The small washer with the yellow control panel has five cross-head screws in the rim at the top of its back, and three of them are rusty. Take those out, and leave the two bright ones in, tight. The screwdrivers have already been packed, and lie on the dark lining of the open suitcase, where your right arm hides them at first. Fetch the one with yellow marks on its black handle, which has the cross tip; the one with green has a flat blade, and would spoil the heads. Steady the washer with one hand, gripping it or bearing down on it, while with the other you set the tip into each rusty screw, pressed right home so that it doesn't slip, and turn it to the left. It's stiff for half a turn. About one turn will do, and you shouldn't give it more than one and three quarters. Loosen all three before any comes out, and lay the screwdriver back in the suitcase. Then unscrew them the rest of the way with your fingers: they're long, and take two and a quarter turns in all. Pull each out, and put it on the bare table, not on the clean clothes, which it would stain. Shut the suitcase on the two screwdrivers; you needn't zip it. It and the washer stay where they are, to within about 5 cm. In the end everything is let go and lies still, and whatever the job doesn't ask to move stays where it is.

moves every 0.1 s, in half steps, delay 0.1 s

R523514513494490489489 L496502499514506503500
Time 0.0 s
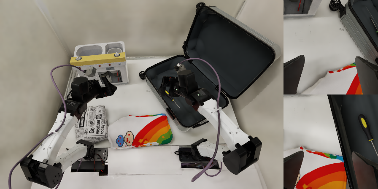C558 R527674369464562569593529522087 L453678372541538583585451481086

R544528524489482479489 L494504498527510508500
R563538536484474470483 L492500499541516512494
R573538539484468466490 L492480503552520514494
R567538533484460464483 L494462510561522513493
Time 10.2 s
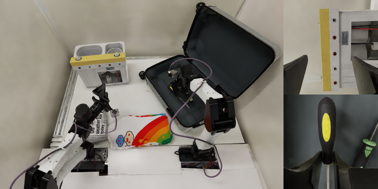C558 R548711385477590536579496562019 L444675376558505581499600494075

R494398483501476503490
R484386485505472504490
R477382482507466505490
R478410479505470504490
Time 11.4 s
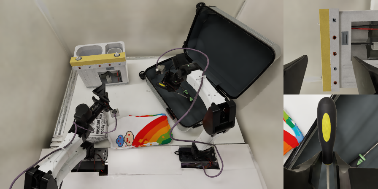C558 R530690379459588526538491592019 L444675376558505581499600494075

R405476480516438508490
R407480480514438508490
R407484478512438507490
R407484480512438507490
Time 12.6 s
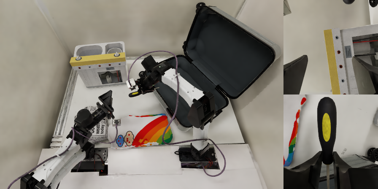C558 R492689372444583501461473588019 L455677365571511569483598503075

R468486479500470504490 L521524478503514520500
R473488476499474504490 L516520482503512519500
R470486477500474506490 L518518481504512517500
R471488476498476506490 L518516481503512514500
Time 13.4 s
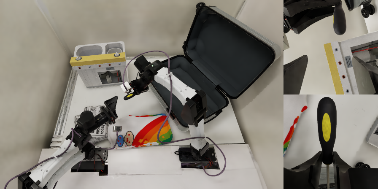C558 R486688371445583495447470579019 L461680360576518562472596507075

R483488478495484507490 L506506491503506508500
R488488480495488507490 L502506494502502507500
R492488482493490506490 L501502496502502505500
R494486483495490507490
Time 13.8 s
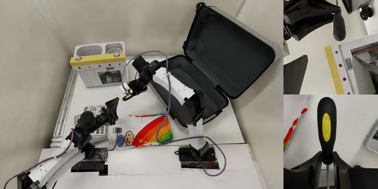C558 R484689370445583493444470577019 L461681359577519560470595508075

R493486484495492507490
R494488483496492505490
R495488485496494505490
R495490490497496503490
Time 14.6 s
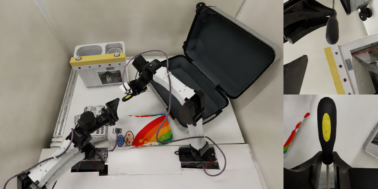C558 R484687368443581489443470576019 L462682359577521560468594508075

L500494500
L502494501
L502494501
L500494500
L502494501
L502496501
L500494500
L525504518
L546512535499500502500
L547510538
L546498542505496498495
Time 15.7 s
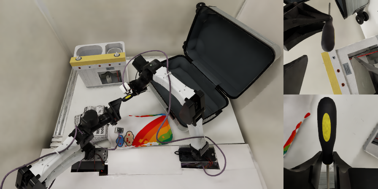C558 R484687368443581489442470576019 L467690362577530556462593502075

L538464541513492490495
L538454541515492489500
L534462535513494490500
L524466531511494489493
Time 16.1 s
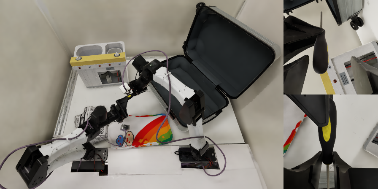C558 R484687368444582490442470576019 L473691367576532557460592502071

L520464525511494487493
L519460523511496487495
L518464520510496487500
L517468517509496488500
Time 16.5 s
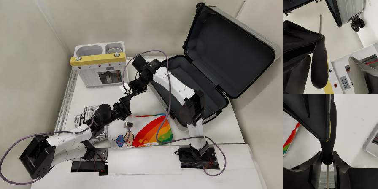C558 R484687368443582489442470576019 L476691370575530559461592503064

L517468517507498488500
L517470517506498490500
L514470514506498490500
L508472512506496490500
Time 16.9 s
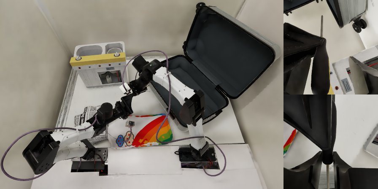C558 R484687368443582489442470576019 L478691372575529559461592504064

L504472506506498490500
L502472505506498490500
L503474503504498491500
L502476505504498491500
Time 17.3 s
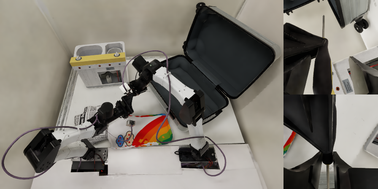C558 R484687368443582489442470576019 L478690372575528559462592505064

L500480504503498493500
L501484503502498494500
L499490502
L500494500
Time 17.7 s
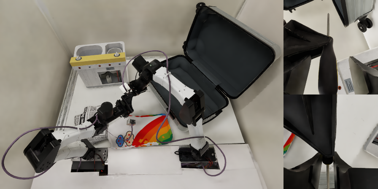C558 R484687368443582489442470576019 L479688373576525560465593506064

hold
hold
hold
L500500500500500500460
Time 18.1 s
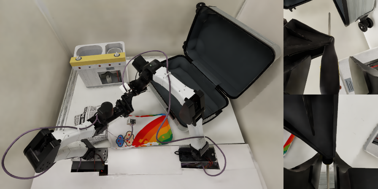C558 R484687368443582489442470576019 L479687373576525561465593505064

L500500500500500500460
L501500498500500500460
L501498498502500501473
L501498498500502500474
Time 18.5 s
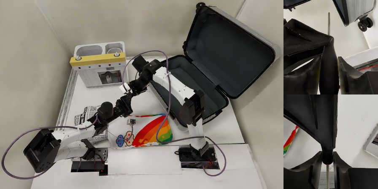C558 R484687368443582489442470576019 L478688373575525561465593505027

L501498498501502498474
R500500500500500500527
R500500500500500500527
R500500500500500500525
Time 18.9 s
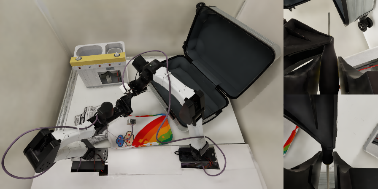C558 R484687368443582489442470576043 L478687373575525561465593505027

hold
hold
hold
hold
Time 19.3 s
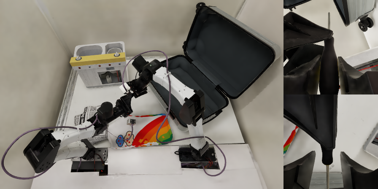C558 R484687368443582489442470576045 L479687373576525561465594506027

R514480503
R529460507
R542440508 L500506500
R551430512 L498506499
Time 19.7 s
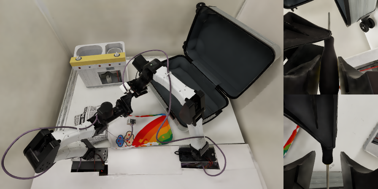C558 R485682369442581490443468576045 L479686372576524560466594506027

R543458521491514501512 L498508499
R531488525483528500512 L498508499
R516510530476540501521 L473502502498490495490
R506510539473548504513 L446494507497480486490
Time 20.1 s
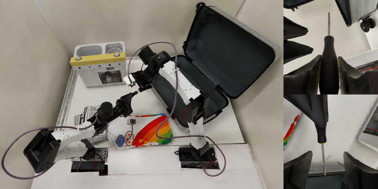C558 R490675372440580494450469581060 L479686372576523560466594506027

R499506547474552507519 L421490510496470477490
R498504553475554509511 L406486515496464473490
R495500556476556512513 L404486516494462472490
R492492557479556515506 L404490516492462471490
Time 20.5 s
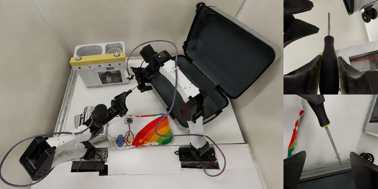C558 R490676377437578499471478593081 L467683373571514569478598502027

R491490556478556517506 L404492516492462471490
R489496554476556518500 L404498516489462472490
R490500552475554520500 L404504514487462473490
R490502552474554522500 L403508511487464473490
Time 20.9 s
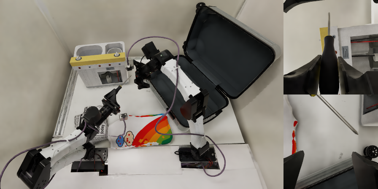C558 R488676384433574507497487599086 L453677375559502580495600501027

R490494552476554523500 L403516511484464474490
R489484554477552525500 L403524511482464476490
R488476553478552528500 L408528511480464475490
R488474551479550531500 L408528509478464474490
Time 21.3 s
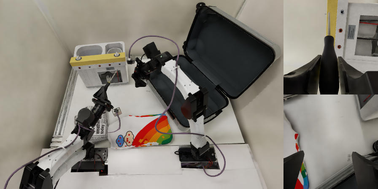C558 R486677389429569514521502598086 L438673375545494589511599502027

R487476549477550530500 L407526506479464472490
R487470549479550532500 L405524507479464472490
R487458549482548536500 L405518506479464470490
R489456549482548536500 L407510506482464469490
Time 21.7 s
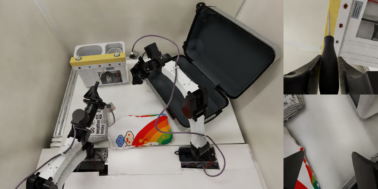C558 R484680394426565519541520589086 L424673375528492596525597501027

R490450548483546538500 L410502505484466470490
R489440549485546539500 L409486503489466468490
R490438548486544542500 L409480501491466468490
R491436544486540540500 L418480500491468468490
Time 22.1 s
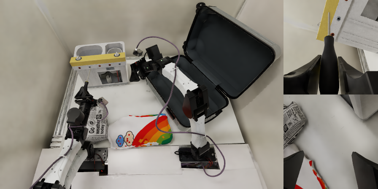C558 R482681399423559525554538575086 L409673374510493599539592502027

R496438537493532534500 L440488500492476476490
R495434539494532536500 L465498501491486484490
R493434538492534538500 L483508504490494492490
R493434538488536542500 L490510503491496496490
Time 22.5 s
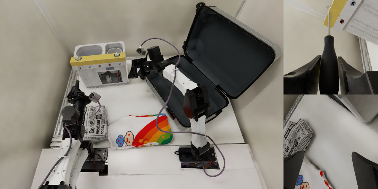C558 R480681403420552530558553561086 L403672374501493600547588506027

R495432541487538544500 L490504503493496497490
R498432542486538546500 L492500503494496498490
R500428543485536548500 L492500503494496500490
R501426546486536551500 L493500502494496500490
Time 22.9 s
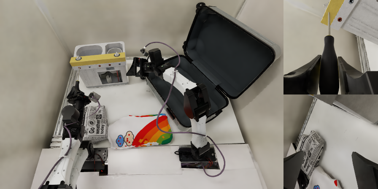C558 R479681405417544534556571543086 L403672374500495600548588504027

R502424544486536551500 L493500502
R504424540486534552500 L496502500
R504422540486534552500
R506422539488532553500
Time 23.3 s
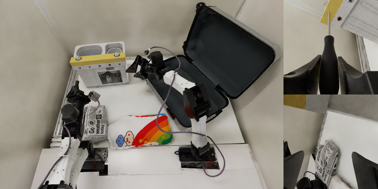C558 R478681408414534539545586524086 L402672374500497600548588503027

R509422538488530553500
R513426537487530555500
R514430536485528554500
R516434536484528556500
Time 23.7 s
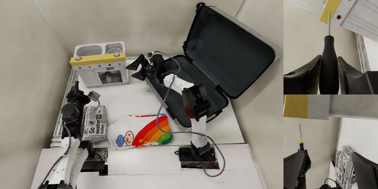C558 R478678410413522543528596508086 L402673374499498600548588503027

R516440536484528556500
R516448534491524544500
R515458532497520529500
R514466531503516519500
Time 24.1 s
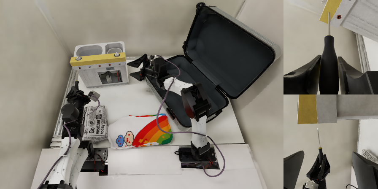C558 R479674411413510548509599497086 L402673374499498600548588503027

R512478529505516510500
R512484529506514507500
R512488529507514505500
R512490524505512504500
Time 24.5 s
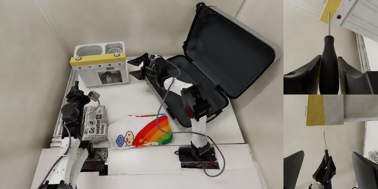C558 R479672412414507550506600497086 L402673374499498600548588503027

R510494519503510503500
R507496514504506501500
R502496505
hold
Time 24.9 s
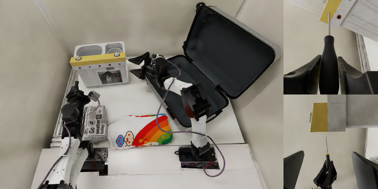C558 R480671415416505554504600498086 L402673374499498600548588503027

hold
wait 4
R493498502 L497524507499502502490
R489498506 L494544515499502504490
R486498509 L493562519495502507490
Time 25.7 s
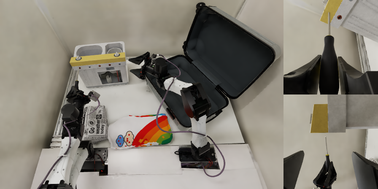C558 R480672415416505554504600498086 L401672375499496600548588505027

R484496509 L493578517491502507490
R486496503 L498566510491504505490
R483496504 L496536511496502505490
R482498508498500499500 L492516514496500505490
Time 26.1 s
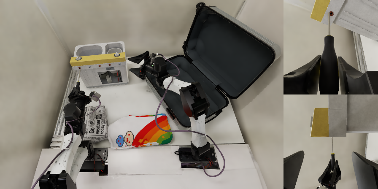C558 R480671417416504554504600499086 L400679377498499600547588501027

R481500510 L490514515494498504490
R480502507 L490512515492498503490
R478502506496502499500 L492500510
R476500508 L494488504
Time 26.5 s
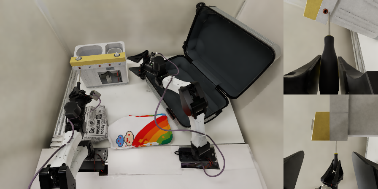C558 R478671418416503555504600500086 L399683380497504600547588498027

R475498509 L497488501
R479500509 L498492499
R484502507 L498492499
R488504502 L498492499
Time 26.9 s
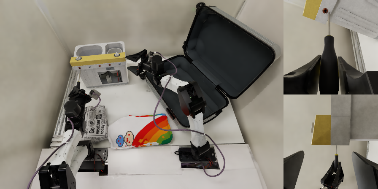C558 R476671420417503555503600500086 L398683380497504600547588498027

R490502498 L500492500
R490502498 L503492499
R490500498 L503494499
R490500498 L501496498
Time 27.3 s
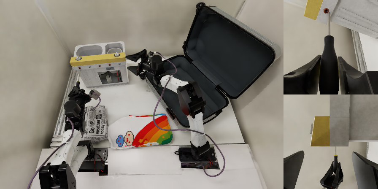C558 R476671420417503555504600499086 L398682380497504600546589498027

R493500497
R494502498
hold
hold
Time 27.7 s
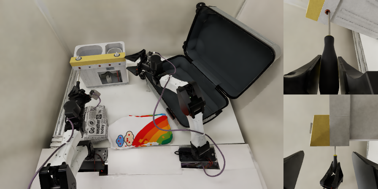C558 R475671420417505555504600498086 L398682380497503600546589498027

hold
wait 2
R496498505
R491498507
R486498509
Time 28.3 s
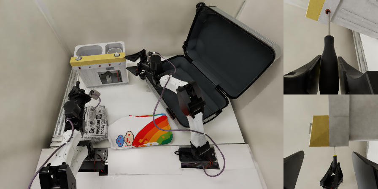C558 R474671420417504555504600499086 L398681380497503600546589498027

R482502508
R481504505
R481504505
R488504504
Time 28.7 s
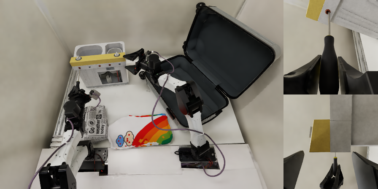C558 R471671422417504555504600499086 L398681380497503600546589498027

R489502506
R487502506
R490502505
R493502502
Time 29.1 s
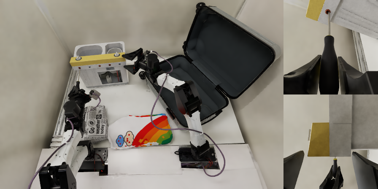C558 R470671423417504555504600499086 L398681380497503600546589498027

R496504499
hold
hold
hold
R498500499498500499460
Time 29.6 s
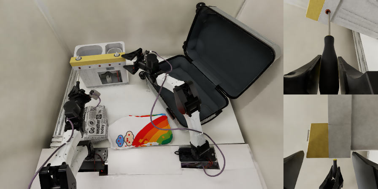C558 R470671423417504555504600498086 L398681380497503600546589498027

R498500499500500500460
R499500497500500500460
R499496497500500500460
R499496497500500500460
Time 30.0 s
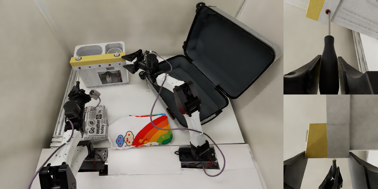C558 R469672423417505555505600498070 L398681380497503600546589498027

R499496497500500500460
R499496497
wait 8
L499498504
L495494507
L495494507
L498492506
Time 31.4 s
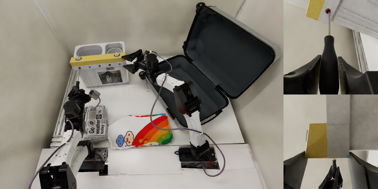C558 R469672423417505555505600498070 L397681380496503600546589499027

L502490505
L504490506
L502492505
L502492505
L502492505
L501498503
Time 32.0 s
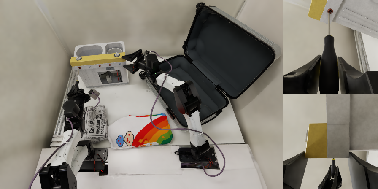C558 R469672423417505555505600498070 L398680380497502600546589499027

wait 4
L499504502
L498506506497498501490
L499504504
L499504504
L499504504
L499504504
L500504504
L499504504
L500504504
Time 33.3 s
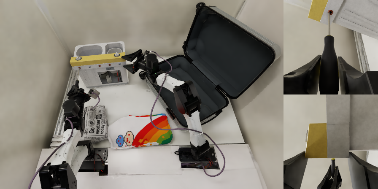C558 R469672423417505555505600498070 L398680381497502600546589499027

L499502504
hold
hold
hold
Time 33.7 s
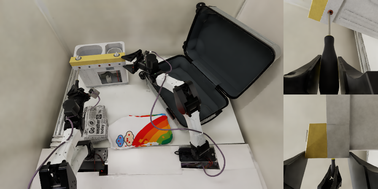C558 R469672423417505556505600498070 L397680381497503600545589499027

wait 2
L499504502
L499504504496500499490
L499504504
L500504504
R504498501 L501504503
R504498501 L502504501
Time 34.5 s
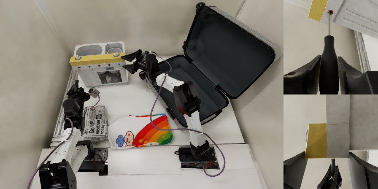C558 R469672423417505556505600498070 L397680382496503600545589499027

L500504500
L502506501
L502504501
L502504501
L502504501
L502504501
L502504501
L502504501
L502506501
L500504504
L498504506
L498504506
L500504504
L501504503
